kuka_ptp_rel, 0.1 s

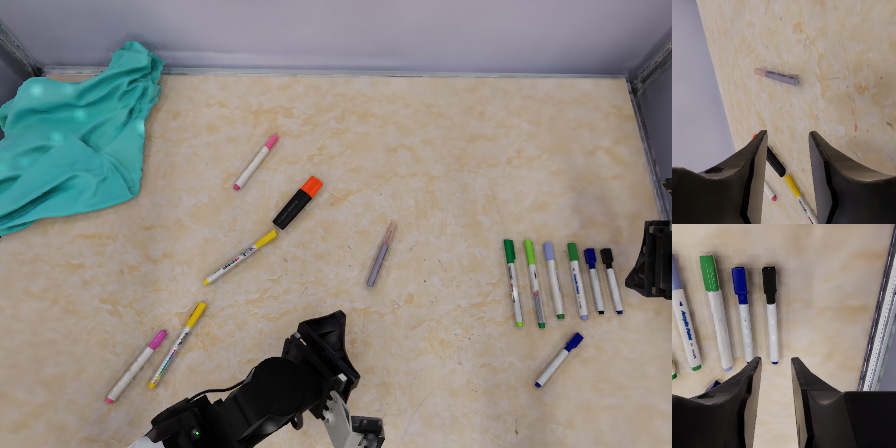R joints -27 100 71 -39 -12 -25, 341 -457 72, 41 3 -91, 1 -100 -2, 26. L joints -56 87 35 21 -1 71, 259 -14 92, 49 -70 -52, -55 22 -81, 31. Camera 163 -17 747, 36 1 -93, 1 -100 -1

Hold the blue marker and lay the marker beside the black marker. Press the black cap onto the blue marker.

R: PTP_REL {A1 -0.07, A2 -0.12, A3 0.52, A4 -0.57, A5 -0.15, A6 -0.02}
R: GRIP(26.0)
L: GRIP(31.8)
